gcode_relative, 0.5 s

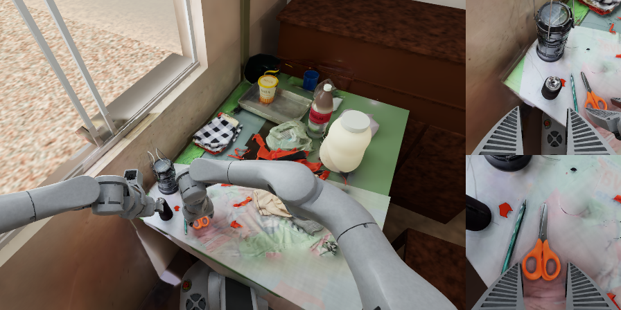R 500 124 31, 17 2 -98, 35 -94 4, 69. L 480 282 162, 38 0 -93, 1 -100 0, 68. Camera -5 10 1025, 63 -2 -78, -6 -100 -2

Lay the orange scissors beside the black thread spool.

T1 G91 G1 X-27.7 Y-10.7 Z71.6 A0.2 B0.4 C0.0 S89.9
T2 G91 G1 X0.0 Y0.0 Z0.0 A0.0 B0.0 C0.0 S69.7
